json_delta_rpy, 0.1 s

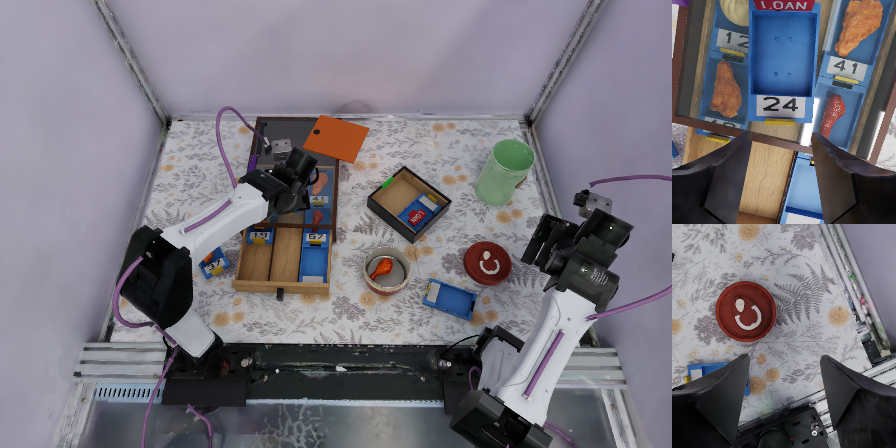R 176 -410 218, 64 -30 -71, -42 -91 0, 64. L 350 141 145, 63 14 -76, 20 -98 -1, 53. Camera -174 -3 966, 49 3 -87, 1 -100 -2

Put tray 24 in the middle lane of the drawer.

{"right": {"grip": 0.74}, "left": {"position": {"x": -0.1, "y": 0.7, "z": -3.7}, "rotation": {"roll": 0.1, "pitch": 0.1, "yaw": -0.2}, "grip": 0.62}}
